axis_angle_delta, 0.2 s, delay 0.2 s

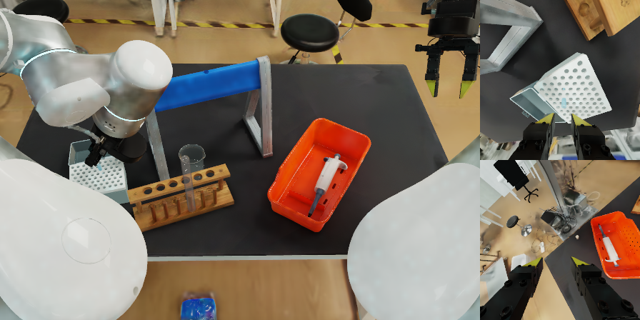R 655 -413 323, -61 1 -79, 53 74 -41, 46. L 673 335 113, 17 47 -87, -94 34 -1, 23. Camera 58 23 856, 63 -3 -78, -3 -100 2

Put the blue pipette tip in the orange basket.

right position: 0.0 0.0 0.0; rotation: -0.19 -0.22 -0.96 0.1; gripper: 4.6
left position: -0.1 -0.1 -1.1; rotation: 0.44 0.63 0.64 0.1; gripper: 2.2
